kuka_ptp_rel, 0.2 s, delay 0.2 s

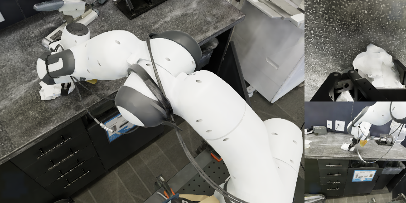R joints 26 48 -14 -90 43 149 -69, 729 217 14, 22 28 -93, -79 61 0, 61. Camera 6 334 942, 42 -32 -85, -61 -79 0

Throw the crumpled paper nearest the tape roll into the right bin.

PTP_REL {A1 0.87, A2 -2.50, A3 -1.23, A4 -0.82, A5 -1.14, A6 -1.73, A7 1.27}
GRIP(22.1)
